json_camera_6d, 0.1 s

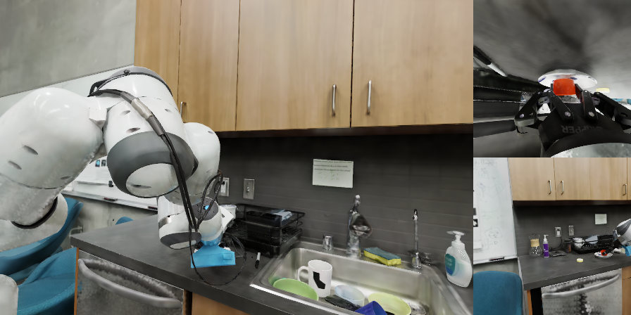R -87 347 873, -1 63 78, -100 5 -5, 52. Camera 505, 3 -100 1
{"arm": {"position": [-0.087, 0.347, 0.873], "rotation": [0.069, 0.778, -0.624, -0.998, 0.050, -0.048], "gripper": 0.052}}

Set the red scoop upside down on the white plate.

{"arm": {"position": [-0.085, 0.348, 0.873], "rotation": [0.074, 0.779, -0.623, -0.997, 0.059, -0.045], "gripper": 0.011}}
